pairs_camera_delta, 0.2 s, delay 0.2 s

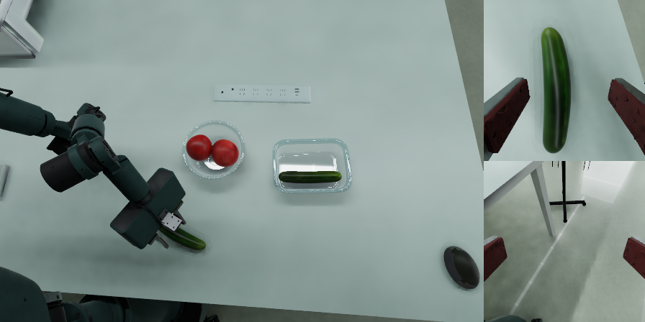R 98 573 490, 74 -13 66, 41 86 -30, 86. L -164 167 667, 23 66 72, -50 71 -49, 57. Camera 762, -6 -33 -94

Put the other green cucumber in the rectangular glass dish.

R: position x=+0 y=+0 z=+0 rotation rx=+0.0 ry=+0.1 rz=+0.0 | L: position x=-1 y=+4 z=+10 rotation rx=+0.1 ry=+0.1 rz=+0.1 grip=+1
